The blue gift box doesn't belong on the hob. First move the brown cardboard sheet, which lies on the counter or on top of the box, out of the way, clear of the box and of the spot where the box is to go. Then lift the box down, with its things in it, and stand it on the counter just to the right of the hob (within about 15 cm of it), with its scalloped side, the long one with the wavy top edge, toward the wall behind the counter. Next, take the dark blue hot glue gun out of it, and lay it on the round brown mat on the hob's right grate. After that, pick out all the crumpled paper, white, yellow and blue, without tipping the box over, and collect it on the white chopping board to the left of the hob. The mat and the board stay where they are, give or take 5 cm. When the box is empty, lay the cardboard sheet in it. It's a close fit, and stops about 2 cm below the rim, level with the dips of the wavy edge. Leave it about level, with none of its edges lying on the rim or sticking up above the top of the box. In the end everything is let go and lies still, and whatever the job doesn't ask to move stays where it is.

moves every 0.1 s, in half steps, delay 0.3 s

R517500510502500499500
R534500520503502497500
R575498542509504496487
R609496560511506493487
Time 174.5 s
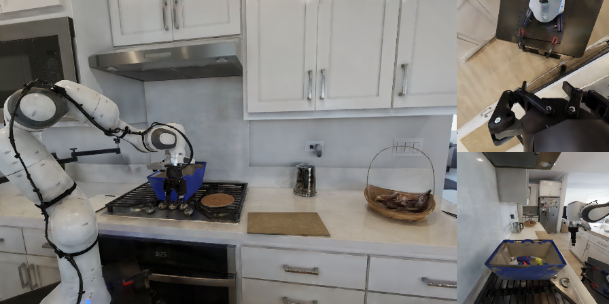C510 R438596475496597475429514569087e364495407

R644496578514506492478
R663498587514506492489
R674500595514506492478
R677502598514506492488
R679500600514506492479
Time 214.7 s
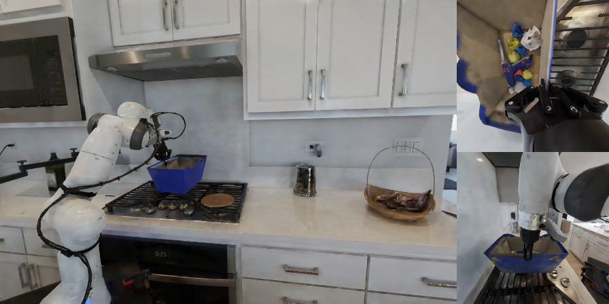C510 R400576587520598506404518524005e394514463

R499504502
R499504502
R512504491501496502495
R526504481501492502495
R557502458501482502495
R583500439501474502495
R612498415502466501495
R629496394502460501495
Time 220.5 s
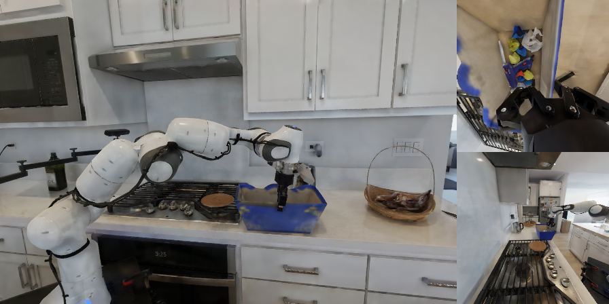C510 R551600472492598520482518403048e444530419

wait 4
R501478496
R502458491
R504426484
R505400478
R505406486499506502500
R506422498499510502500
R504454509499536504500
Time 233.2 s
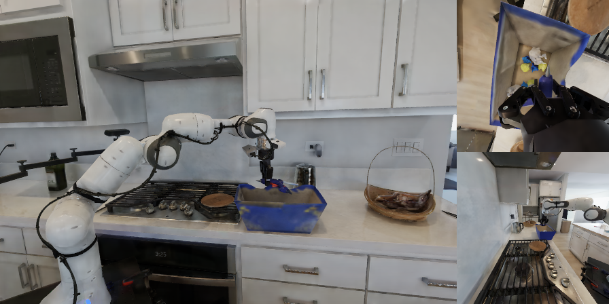C510 R542583504500600505489495599036e437531444

R515484496497504497490
R516480498498504494490
R517474502500504494490
R514470505502502493490
R509470504
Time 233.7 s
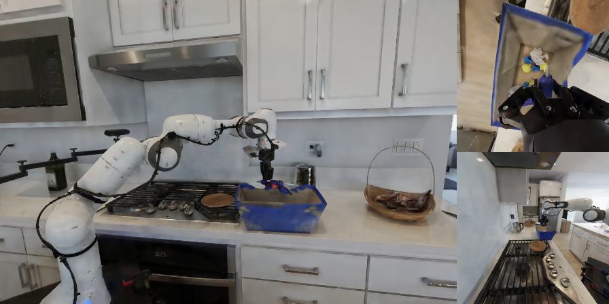C510 R543585503499600503489497599036e438532444

R505478503
R502490499
R498498501
R498502499
R498504499
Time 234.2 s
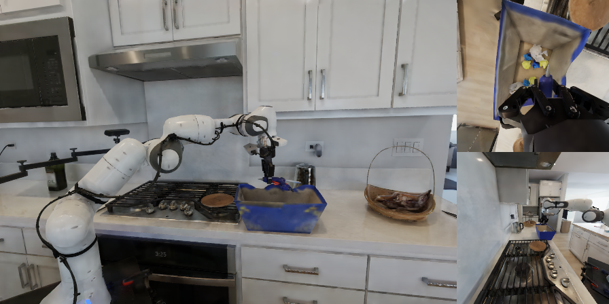C510 R545581503502600503491497600036e439534445

R498504499
R498504499
R498504499
hold
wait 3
R500496500
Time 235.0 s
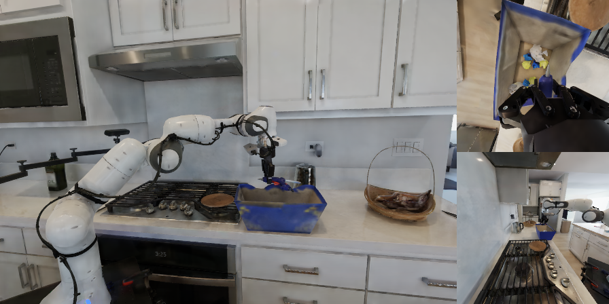C510 R544582503502600503491497600036e439534445

R500496500
R500496500
R500496500
hold
hold
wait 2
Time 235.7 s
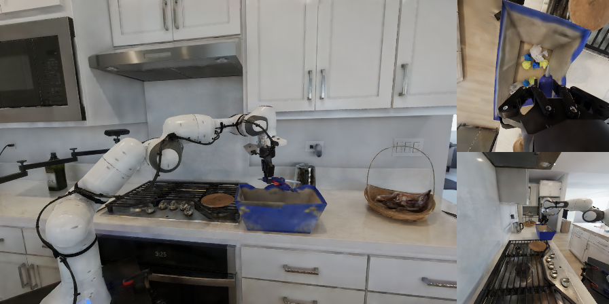C510 R544581503502600503491497600036e438534445

hold
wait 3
R484500510500496500490
R466500519499494498490
R424498541499486496490
R384496555497478497490
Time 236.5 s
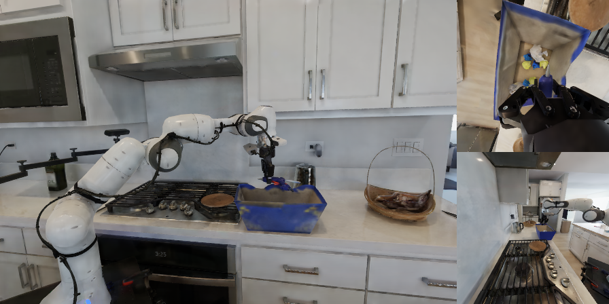C510 R544581503502600503491497600036e437532445

R346494567497470495490
R324494569495468495490
R314496565496466493490
R313500561496466493490
R319502558496466491490
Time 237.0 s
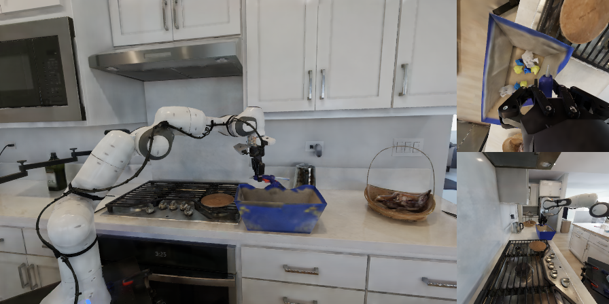C510 R532581514505600504481497598036e428521444

R323502557496466491490
R327502560497468490490
R332500563497468490490
R350512560497468488490
R368522555499470488490
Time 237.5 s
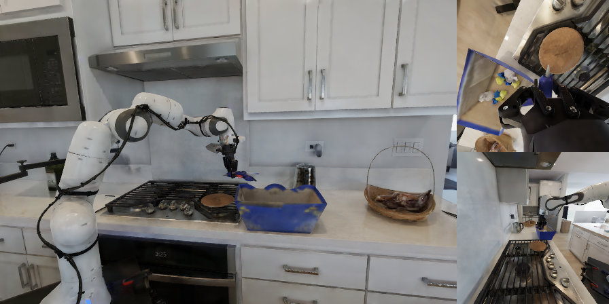C510 R499581530508600504460500592036e409506441

R402550542500480492490
R430572531500488494490
R463596516
R486610510
R498610507
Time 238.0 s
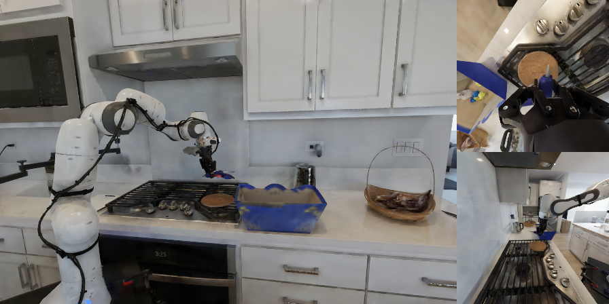C510 R471585541513599505443503582036e398501438

R505606511
R507586513
R510566514
R512548513
R512536515
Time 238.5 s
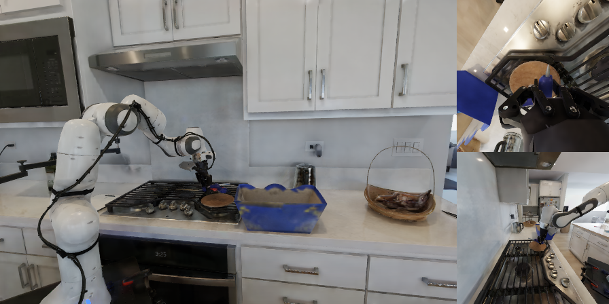C510 R467605541514599505441504581036e399502440

R512522515
R512512515
R512504515502504499522
R512500513502504499522
R512500513500502500522
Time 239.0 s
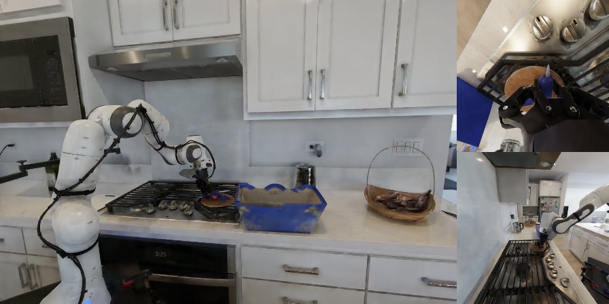C510 R467614541513599505441504581036e402503442

R511500512500502500515
R508504508498500501506
R503506505
R500504500
hold
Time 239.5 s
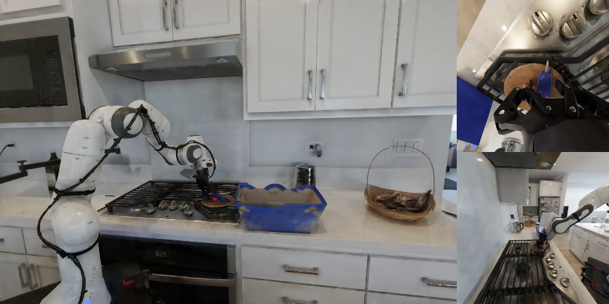C510 R468614543514599506442504581058e402504443

R497500495
R497500495
R495500495
R495500497
hold
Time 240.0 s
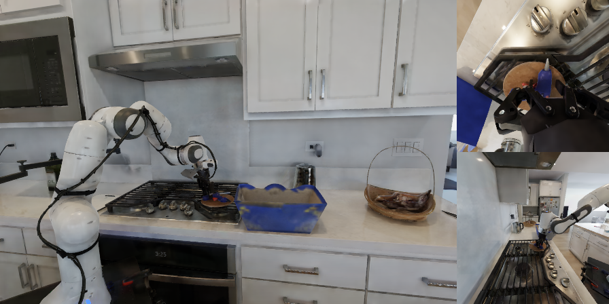C510 R469614543514599505442504581058e403505444

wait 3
R494476500
R491454498
R491412496
R488376493
R492364492
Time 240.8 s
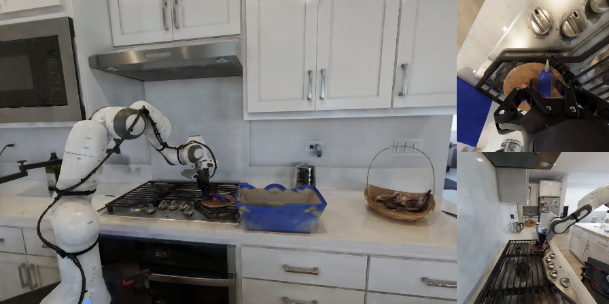C510 R468613543514599504442505581058e402504443

R495366489
R524388473504508507500
R553410459504514509500
R599436437505526513500
R632454420506534517500
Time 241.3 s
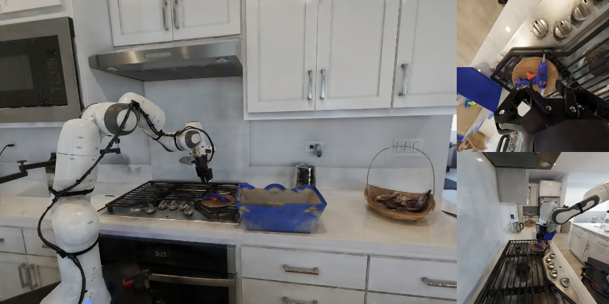C510 R468594542516599503444507582058e398501439

R652468410507540519500
R661476412507542519500
R665486420505542519507
R665492426505540519507
R666498430505540519515
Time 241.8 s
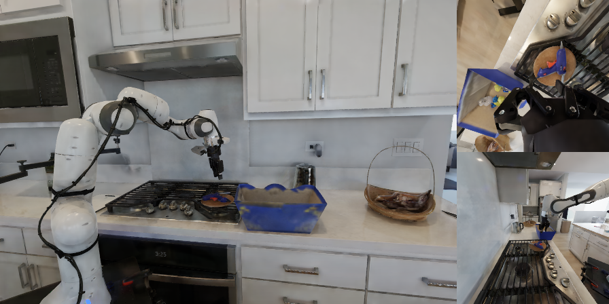C510 R488582526511599501462504593058e402501436

R670502431505542517510
R662506439504540515515
R652510448504538515507
R622528468505530511509
R599544484506524509500
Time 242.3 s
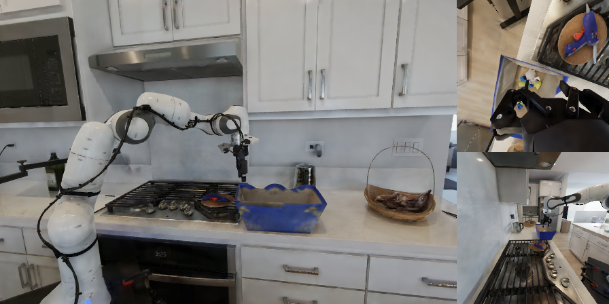C510 R517580506501600498488502599076e417510438

R565552502507514504500
R540552512507508502500
R521532517507504502500
R515512517508502500500
R513498517508502498500
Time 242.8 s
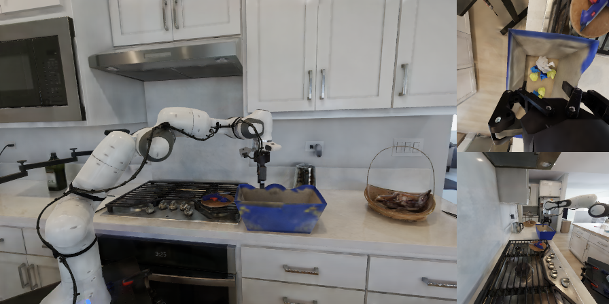C510 R535587496495600497504503600085e433524441

R510492516508502498500
R510494516508502498500
R508496514508502498500
R509498512506502498500
R510502508
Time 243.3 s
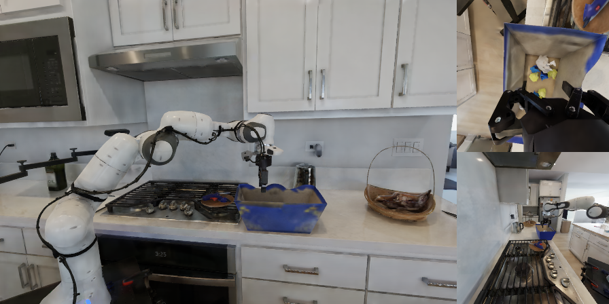C510 R536590497494600497505503600085e435526442

R507502504
R505502503
hold
hold
hold
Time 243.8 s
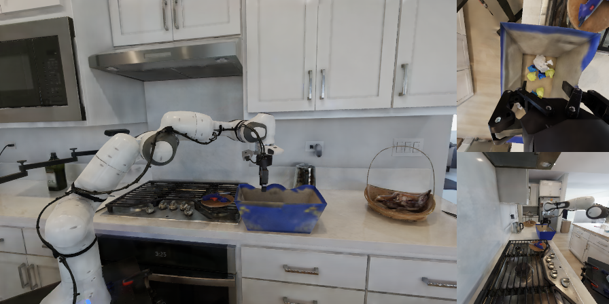C510 R537590498494600500506500600085e435527442

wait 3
R499500498500508500500
R501500498500514500500
R499504498500528500500
R498508499500540500500
R488546501500532500500
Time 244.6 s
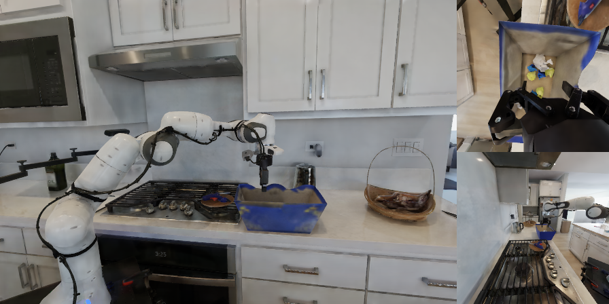C510 R538590499495600500507500600085e435527442

R476584502500520500500
R463612499499510502500
R451622496
R446606491
R448586491
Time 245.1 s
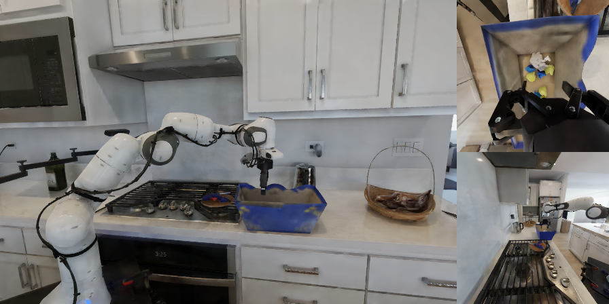C510 R539597500496600502524499597085e435527443

R453566487
R458554488
R464548489
R468546490
R471542491
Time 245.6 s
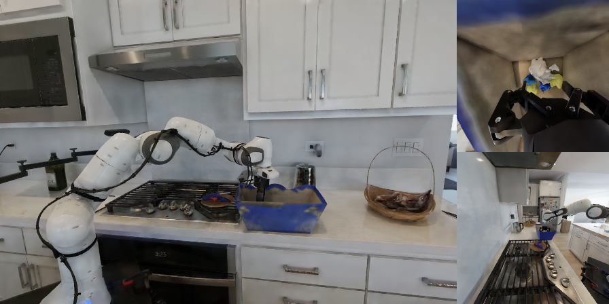C510 R535617501495600501525500597085e434526443

R475540492
R478526493
R480516495
R482508496
R482508496
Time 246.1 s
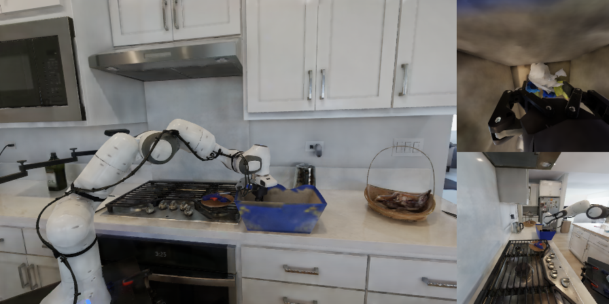C510 R532625500495600501526500597085e434526443

R482508496500500500460
R482506494500500500460
R484506494501500502460
R492502492500500500460
R492498494499500502460
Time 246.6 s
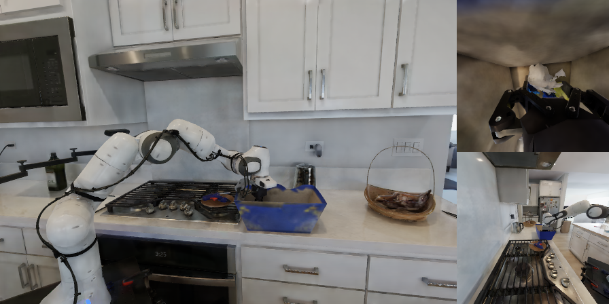C510 R532626501495600501526500597077e434526443

R494498493499500502460
R495498495499500502460
R495498495499500502460
R497498497
R497498497
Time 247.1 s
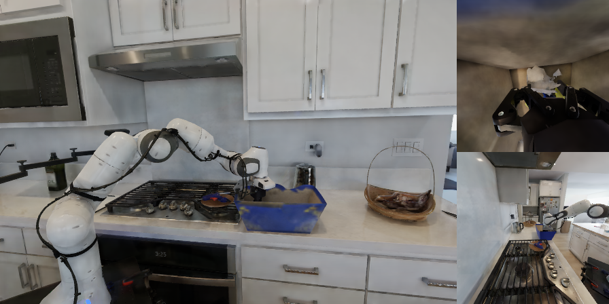C510 R531627500496600502526500597065e433525443

hold
hold
hold
hold
hold
hold
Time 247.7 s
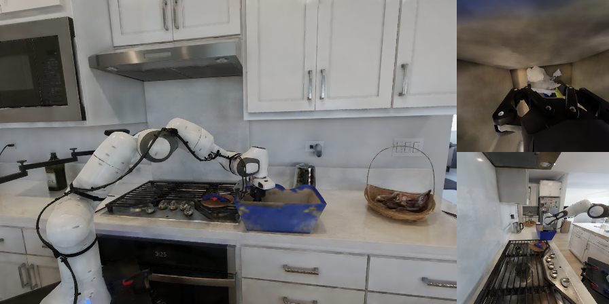C510 R530627500495600501526500597065e433525443

hold
R503498503
R503498503
R503500503
R503500503
R503500503
R503500503
R503500503
R503500503
R503500503
R503500503
R503500503
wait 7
R503484497
R503466497
R505438497
R507416496
R511388493
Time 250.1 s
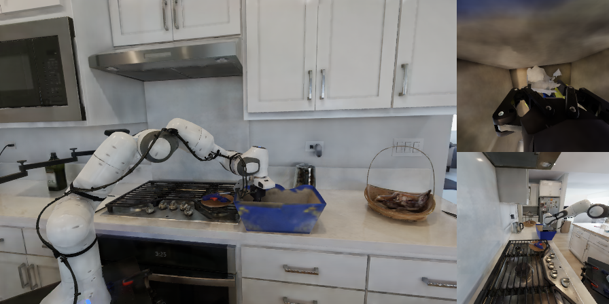C510 R530626500494600501526500597064e433525443

R516370492
R522358490
R526354489
R527368491
R525384493
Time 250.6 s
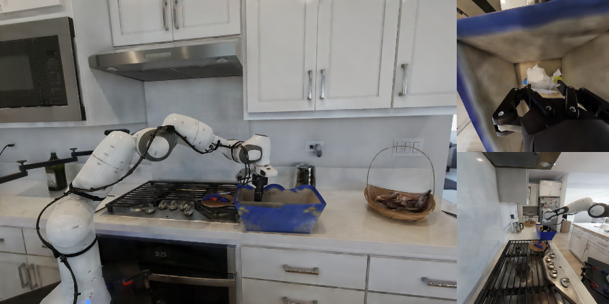C510 R533610500494600501526500596064e432524442

R522416498
R523444502
R520476505
R516494506
R512502505
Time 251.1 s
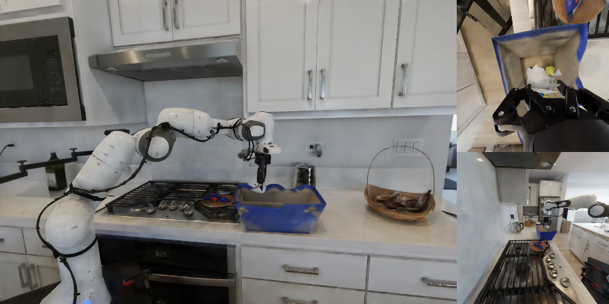C510 R536587498494600501528500596064e433524441

R509502504
R507500502
R504498501
R502498501
hold
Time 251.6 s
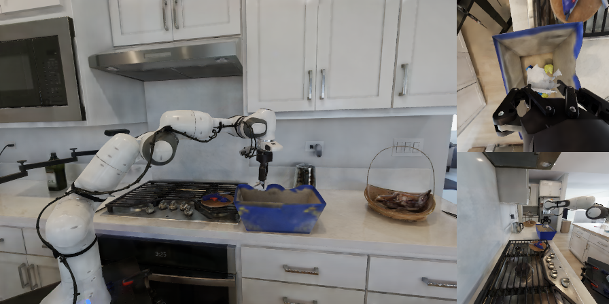C510 R537585498494600501528500596064e435527442

hold
hold
hold
R496482501
R490462503
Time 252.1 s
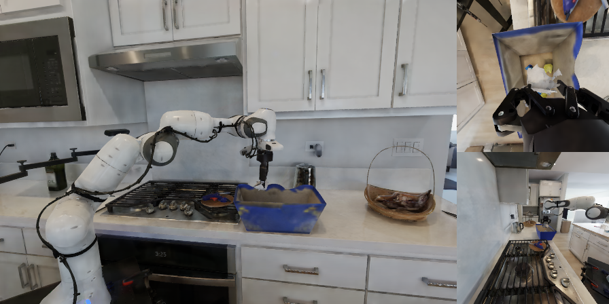C510 R538585498494600502526500597064e435528442

R463448508503496495490
R440444514504492491490
R399458518507486486490
R396474513507488488490
R354490511508484483490
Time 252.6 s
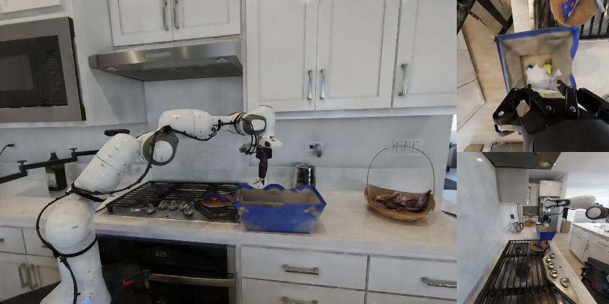C510 R537581499495600502525500597064e433526442

R321502510509480481490
R290510512512476476490
R264520506510474477490
R244544493507474478490
R237572482504468482490
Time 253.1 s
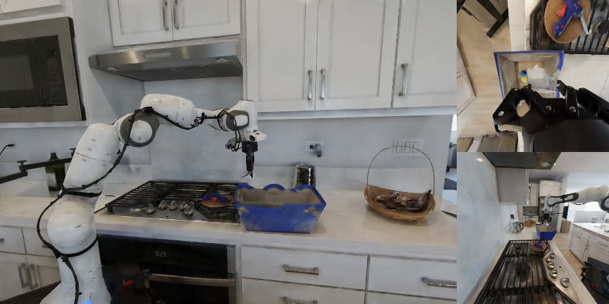C510 R522573508506599509515491598064e417509437

R244584478500464485490
R260570484501456487490
R275544495505450486490
R284528503505446488490
R289524508508444490490
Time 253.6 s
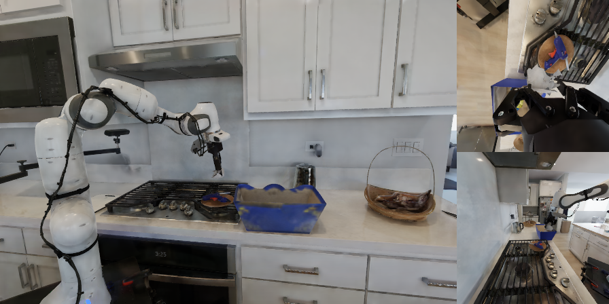C510 R484574516514598516493485599064e388495423

R294526511506444490490
R298528511506444490490
R303530514506444490490
R306530516506444490490e449514422
R311530521506444490490e464514433
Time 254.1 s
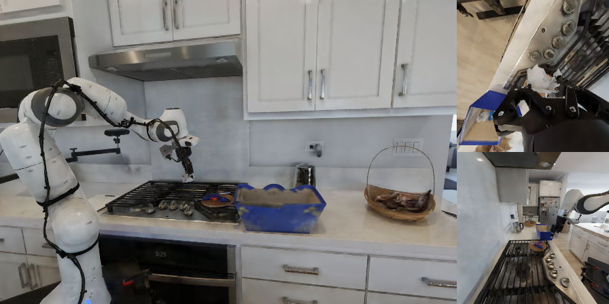C510 R445578521511597521458485589064e370494411

R314532524506442492490
R318534531506440492490
R322536538506440492490
R324538548513438493490
R327540558515436494490
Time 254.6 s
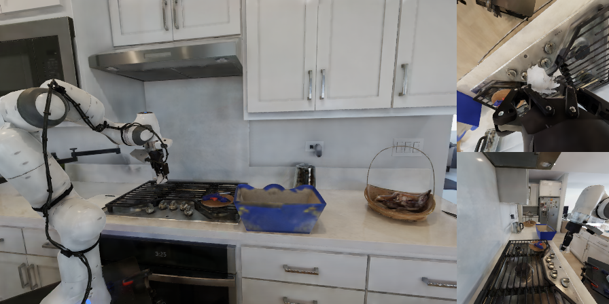C510 R408581529506597525427487567064e363495402

R331546567523434494490
R336548576528434495490
R340552585532432496490
R346554590532430496490
R350556599532430496490
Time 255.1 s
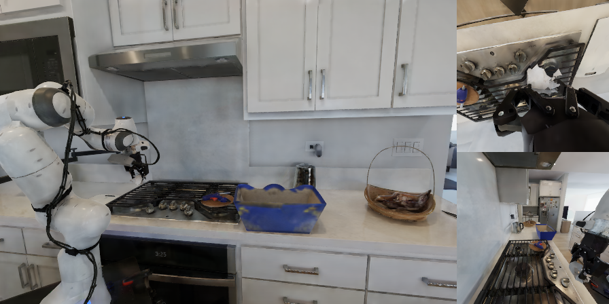C510 R374585540497594534405487529064e365495404

R353554609534428497490
R353550619534428497490
R355550627534428497490
R366554626536428495490
R374556626536428497490
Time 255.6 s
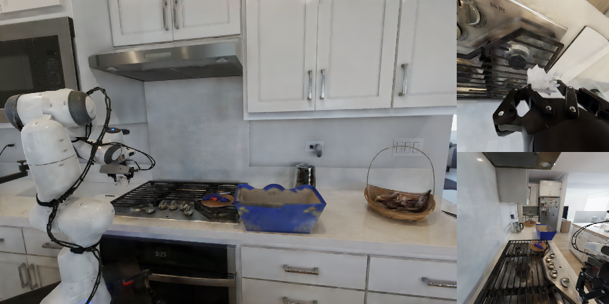C510 R343592557480586547403488480064e370494420

R387566623528450497490
R399574619520472499490
R417584611512492499490
R427590600508498500490
R449586575506502498490
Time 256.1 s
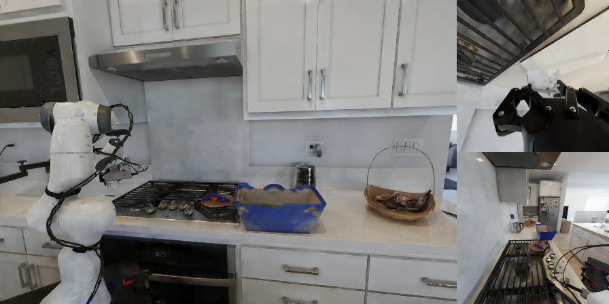C510 R316602578458577548422497437064e370503449

R469576556504506499490
R487562537504508499490
R497550521504508499490
R501528512504506499490
R502512506504506499490
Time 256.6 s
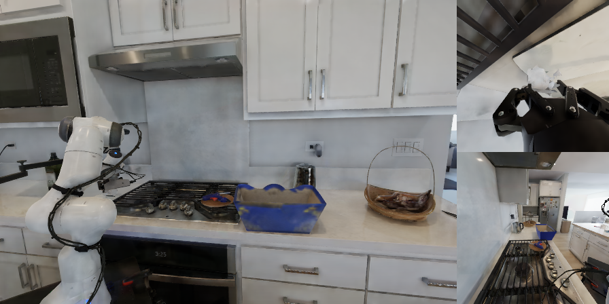C510 R306617590457577548425499434064e368514466

R502504501504504499490
R504504499
R504504499
R504504499
R503504497
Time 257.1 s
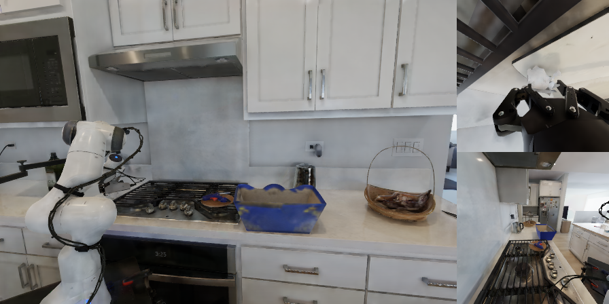C510 R305621592457576548424498435064e367518470

R505504495
R506504492
R506504492
R506504492
R506504492
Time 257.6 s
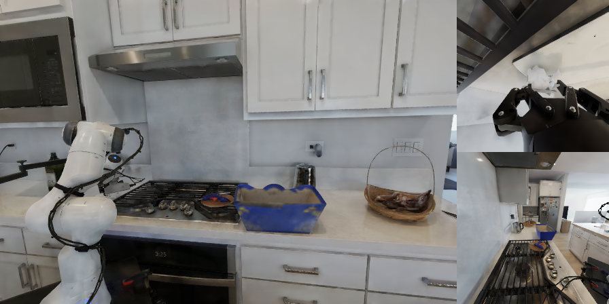C510 R305621593458575551423500436064e367519471

R504504493
R504502493
R504502493
R502502493
R502502493498500501518
